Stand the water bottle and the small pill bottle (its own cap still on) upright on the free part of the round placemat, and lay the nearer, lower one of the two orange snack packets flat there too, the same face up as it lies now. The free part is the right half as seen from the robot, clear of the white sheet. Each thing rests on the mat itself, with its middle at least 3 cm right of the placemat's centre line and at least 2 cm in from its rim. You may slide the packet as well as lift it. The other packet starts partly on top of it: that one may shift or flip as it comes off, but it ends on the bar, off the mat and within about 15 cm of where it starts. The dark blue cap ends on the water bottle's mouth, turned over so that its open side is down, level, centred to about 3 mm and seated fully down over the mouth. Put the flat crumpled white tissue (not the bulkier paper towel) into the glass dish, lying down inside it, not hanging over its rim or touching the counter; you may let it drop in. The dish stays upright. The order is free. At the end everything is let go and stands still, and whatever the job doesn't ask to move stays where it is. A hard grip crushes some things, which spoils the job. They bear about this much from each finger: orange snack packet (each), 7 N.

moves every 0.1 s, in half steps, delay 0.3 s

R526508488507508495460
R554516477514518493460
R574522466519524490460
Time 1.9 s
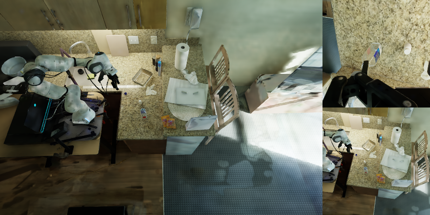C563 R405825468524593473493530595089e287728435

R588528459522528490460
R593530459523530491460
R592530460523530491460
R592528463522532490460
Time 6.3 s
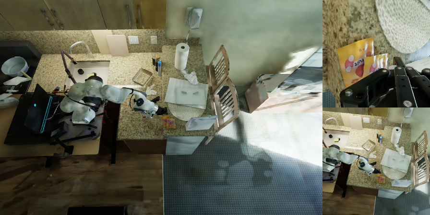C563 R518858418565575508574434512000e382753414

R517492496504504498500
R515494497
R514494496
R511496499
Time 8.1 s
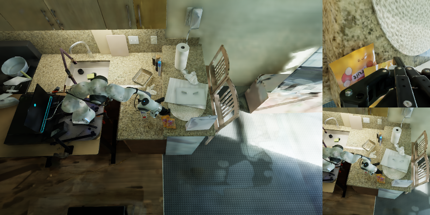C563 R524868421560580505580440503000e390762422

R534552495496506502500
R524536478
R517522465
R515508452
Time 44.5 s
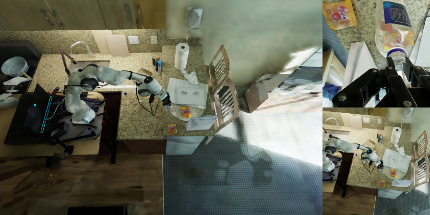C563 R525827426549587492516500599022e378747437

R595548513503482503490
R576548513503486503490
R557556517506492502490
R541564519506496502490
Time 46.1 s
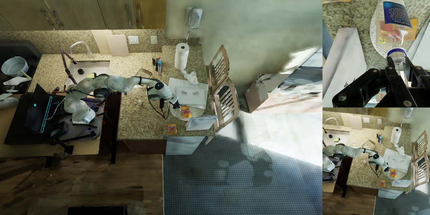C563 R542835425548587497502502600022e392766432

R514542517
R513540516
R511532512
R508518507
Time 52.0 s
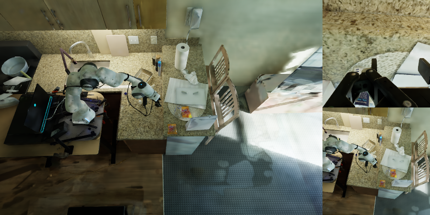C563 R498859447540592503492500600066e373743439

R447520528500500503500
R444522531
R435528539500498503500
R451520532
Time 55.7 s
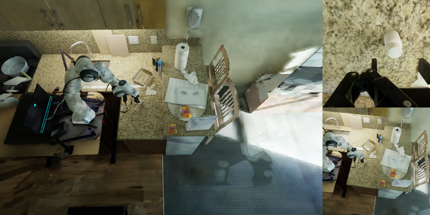C563 R444891475530595506482500598066e366741454

hold
hold
hold
hold
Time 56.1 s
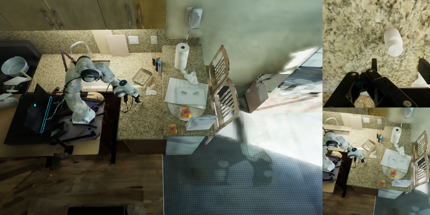C563 R445892475530595506482500598066e367743455

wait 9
R499524502
R499544502
R500560503
R506566505
R512562508
R516554509
R516546509
R518538507
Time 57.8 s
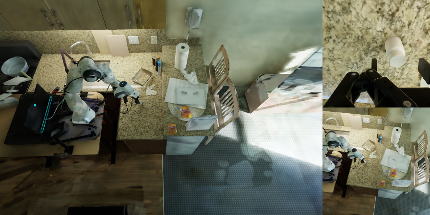C563 R443898475529596505481501598066e370746457

R516534506
R516532506
R513532506
R513530506
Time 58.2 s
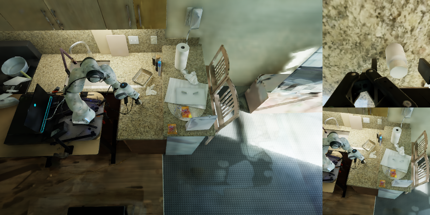C563 R444903475529596504481501598066e373750458

R513524506
R513518506
R513514506
R513512506
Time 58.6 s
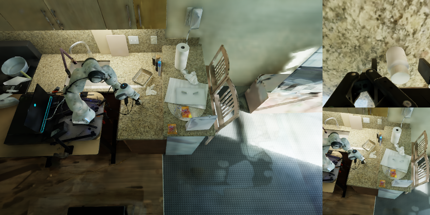C563 R444906475529596504481501598066e375752459

R512510505
R509508502
R504504501
hold
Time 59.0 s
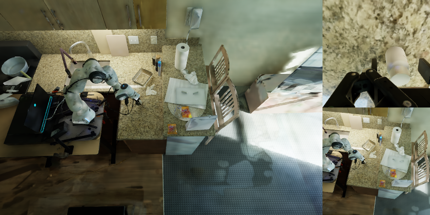C563 R445907476530595506481500598066e376753459

hold
hold
hold
hold
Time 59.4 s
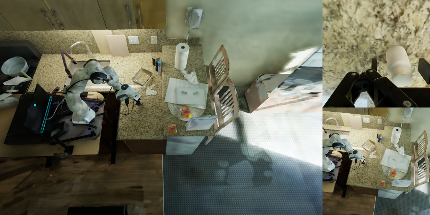C563 R446908476530595506482500598066e377754458

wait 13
R497498500500500500460
R496500499500500500460
R496500499500500500460
R496500499500500500460
R497500500500500500460
R497500500500500500464
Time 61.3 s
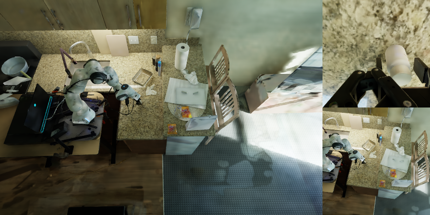C563 R446908476530595506482500598045e377754458

R500500500500500500467
R500500500500500500467
R500500500500500500467
hold
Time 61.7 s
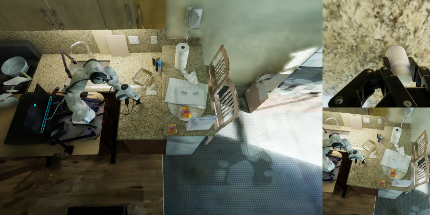C563 R445908476530595506481500598033e377754458

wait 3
R525460490500508500490
R548422481500514500490
R569388472500520500490
R579368470500524503490
R584364469500526503490
R586370471502528504490
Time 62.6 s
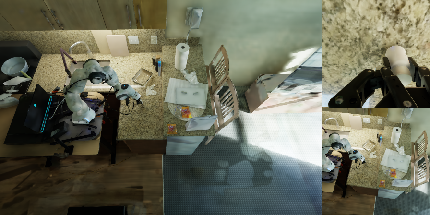C563 R450901473532595505485500599033e374750457

R594388467500528506490
R605404463500528506490
R606434465500526506490
R607458468500524503490
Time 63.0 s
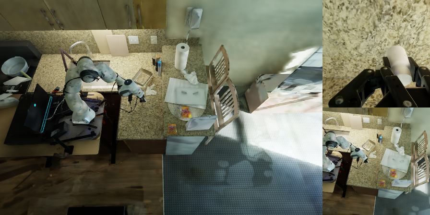C563 R463880468533595501498500600033e367741453

R604478471500520503490
R581498480500516503490
R586512476499514504490
R593520474499516504490
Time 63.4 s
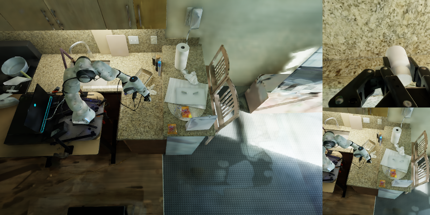C563 R476868462532595498509499600033e365739451

R605520469499516504490
R590520477500514503490
R595522476500514503490
R597524475500514503490
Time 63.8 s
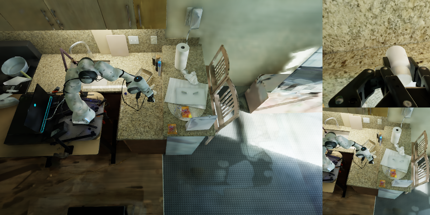C563 R486867458532595496516499599033e369743451

R607522473500516503490
R591522480500512503490
R595524478502512504490
R598526478502514504490
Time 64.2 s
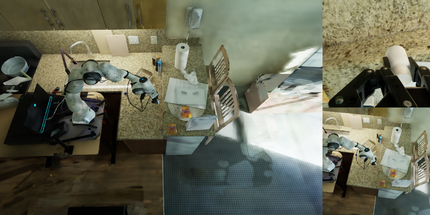C563 R497867453531595493522500597033e375748451

R607526473502516504490
R591526480503512503490
R595530481503510503490
R594534483503508503490
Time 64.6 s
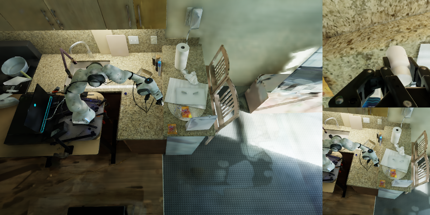C563 R507867448531595491529500596033e381755450

R595534484503506503490
R590534487503504503490
R577542493
R565546498
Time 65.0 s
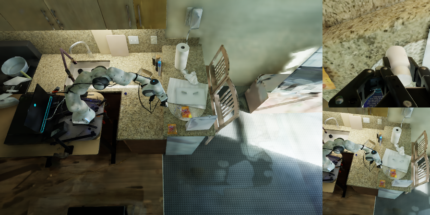C563 R518867444530595489533501595033e388763449

R554548501506502502490
R546546505506502502490
R540542505506500502490
R534538506506500502490
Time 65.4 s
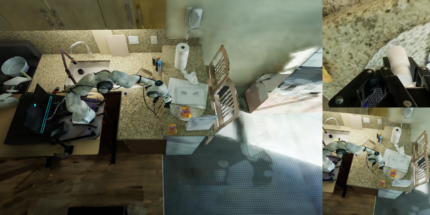C563 R526870441530595488533502594033e393772447

R528532508506500502490
R522534508506500502490
R515538510507500504490
R512538510507500504490
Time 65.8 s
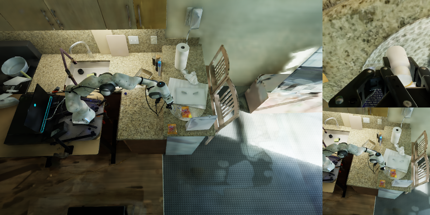C563 R529872440530594487534502594033e395777445

R511534509507502504490
R509530508506502502490
R509526508506500502490
R508524509506500502490
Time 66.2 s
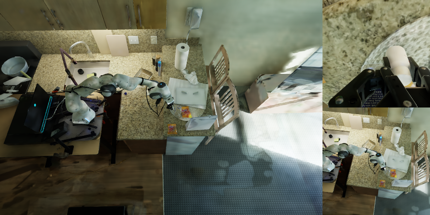C563 R530874440530595488533502594033e396780445

R508522509506500502490
R508522509506500502490
R509518508
R512510505
